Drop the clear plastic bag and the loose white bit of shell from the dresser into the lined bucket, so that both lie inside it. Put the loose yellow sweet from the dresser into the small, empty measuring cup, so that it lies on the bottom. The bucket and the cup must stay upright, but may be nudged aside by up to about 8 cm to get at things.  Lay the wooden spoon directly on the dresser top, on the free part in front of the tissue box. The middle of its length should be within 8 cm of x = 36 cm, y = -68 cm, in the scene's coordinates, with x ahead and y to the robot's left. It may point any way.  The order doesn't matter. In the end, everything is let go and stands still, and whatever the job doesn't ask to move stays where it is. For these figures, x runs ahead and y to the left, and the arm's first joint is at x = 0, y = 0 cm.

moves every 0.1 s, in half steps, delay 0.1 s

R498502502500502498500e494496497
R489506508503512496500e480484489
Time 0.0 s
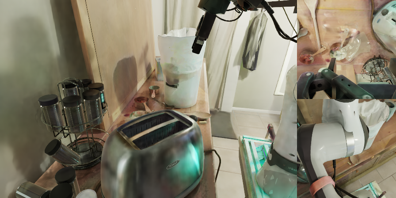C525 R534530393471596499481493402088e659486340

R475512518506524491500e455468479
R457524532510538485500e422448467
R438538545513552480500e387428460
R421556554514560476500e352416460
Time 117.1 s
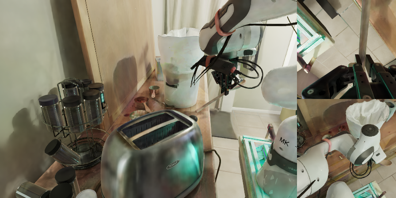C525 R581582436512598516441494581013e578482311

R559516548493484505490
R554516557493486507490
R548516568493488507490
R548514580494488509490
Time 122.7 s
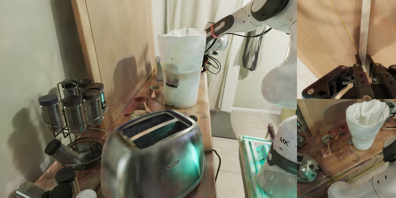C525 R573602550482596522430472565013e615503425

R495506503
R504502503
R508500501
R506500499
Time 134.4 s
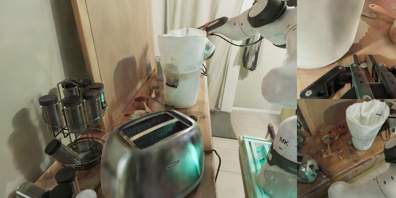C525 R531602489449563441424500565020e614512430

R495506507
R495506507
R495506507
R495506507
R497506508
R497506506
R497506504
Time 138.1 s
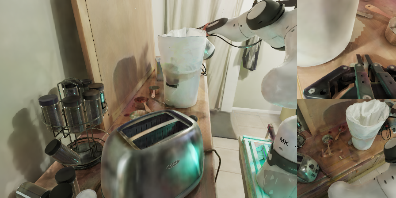C525 R531601492448561441424499565009e613514431

R559352538504502486492
R565330535509502481492
R552362518507500483492
R555360513509502481492
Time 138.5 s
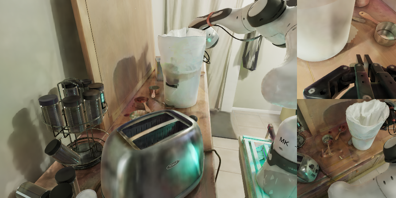C525 R537585499449565444426500567009e613510430

R554358506510502477492
R560344507510504475492
R560328503513506472492
R547366497510504477492
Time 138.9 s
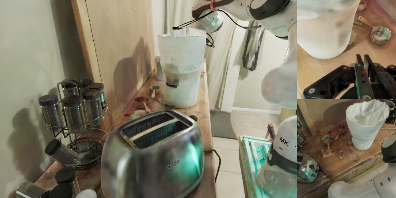C525 R542567503453572448427502569009e612503426

R543366495510504477492
R540362490510504477492
R542346490510506475492
R537328482512508474492
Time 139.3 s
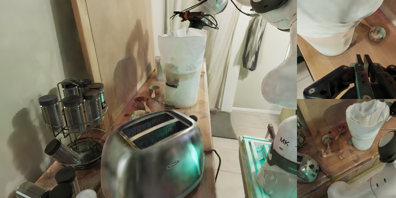C525 R547549504459579454430505571009e609497423

R534318475515510472492
R526364474512508478492
R516374452514510476492
R509382431516512474492
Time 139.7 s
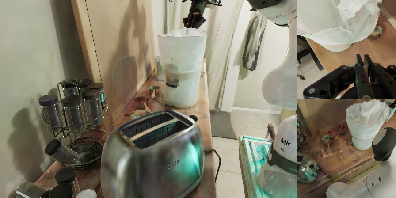C525 R550527503466586462434506574009e605493419

R503406407517512472492
R497430388517512472492
R495456380517512472492
R502482395509512479492
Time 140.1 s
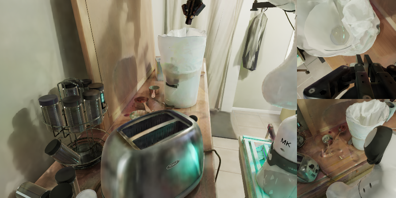C525 R547513495473592472438505578009e603483409

R501506393507512483492
R497524392506512485492
R489532389506512487492
R494530400506512489492
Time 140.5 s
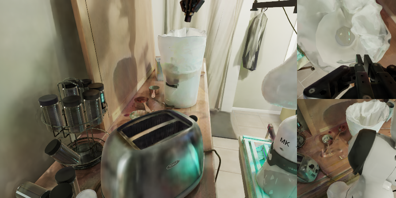C525 R544512484479595478440506580009e602472393

R494530408506510491492
R499532419503510492492
R499532429503508494492
R500530437503508496492
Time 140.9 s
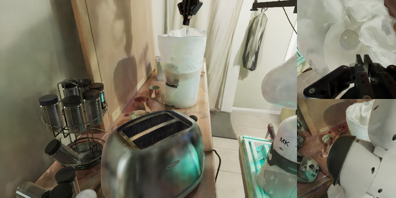C525 R540515473483597481443506582009e599466379

R501526445502506498492
R502522452500506498492
R505518458
R504516460
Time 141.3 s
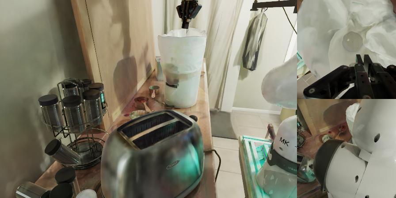C525 R539517469484597482443506582009e597465373

R502516464
R502516464502504500492
R503514468
R505510470
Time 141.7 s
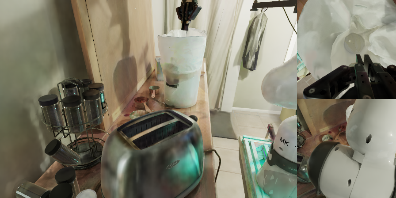C525 R538519466485597482444506583009e596465370

R506508475
R507506479
R507506481
R507506481
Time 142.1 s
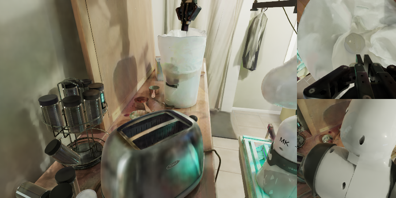C525 R538519465485597483445506583009e596464368

R507506483
R506504489
R503502492
hold
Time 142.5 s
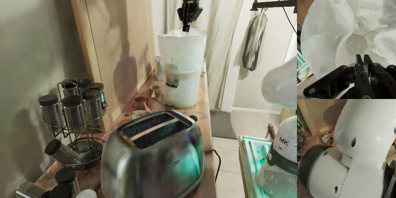C525 R539520463484597483446506584009e595464365

hold
R497500504
R497500504
R497500504
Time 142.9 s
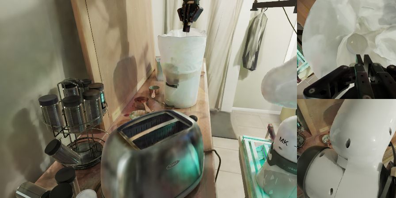C525 R539520462484597483445506584009e595464364

R497500504
R497500504
R497500504
R497500504
R497500504
R497498504
R498498502
R498496502
R498496502
R498496502500500500516
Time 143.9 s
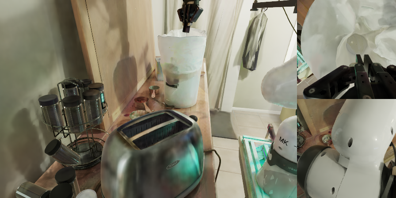C525 R539521463484597483445506583009e595464364

R498496500500500500516
R500498498498500500516
R500500498498502500506
hold
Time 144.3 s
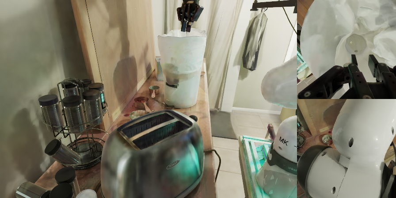C525 R538520463484597483445505583025e595464365

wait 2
R501500496
R501498496
R501498496
R501498496
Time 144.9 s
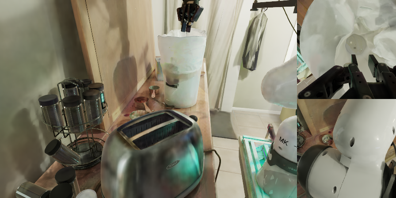C525 R539520463484597483445505583025e595464365

hold
hold
hold
hold
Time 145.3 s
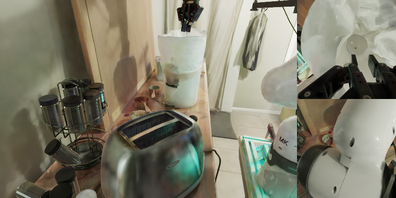C525 R539520463484597482446506584025e595464365

R499480478
R499462457502502498500
R500452433505504497500
R503450415507508495500
R509452402509510495500
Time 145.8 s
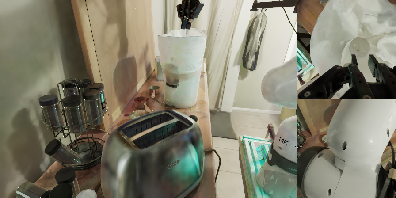C525 R538516458484597481446507584025e594464361

R513470419509510495500
R517486416511512496500
R520502412511516496500
R522508402511518496500
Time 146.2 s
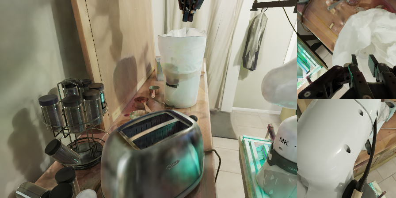C525 R537509445486598485450506586025e590465347

R521510418511516496500
R521522416511516494500
R520534414511518494500
R519544408511520496500
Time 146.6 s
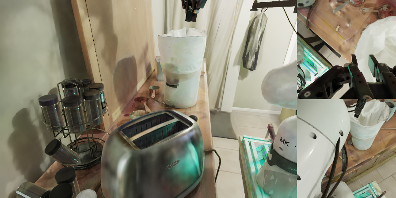C525 R538509434488599488455505589025e588468335

R518540426511516498500
R517554432512516498500
R516566438512518498500
R512582439512520498500e503562393
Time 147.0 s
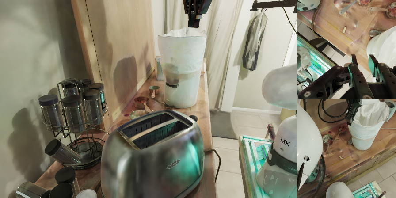C525 R538514421491599491462505592025e586474320

R511570457512516500500e506554412
R509578467514516500500
R506586473514516500500
R504598474512518498500
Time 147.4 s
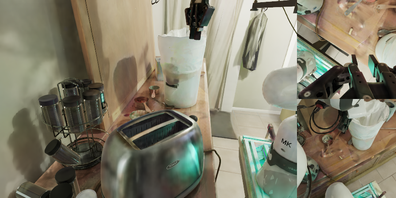C525 R538523414492599493467504594025e587479311

R505586483512514498500
R506588489512514498500
R505592493512516498500
R503602494512518498500
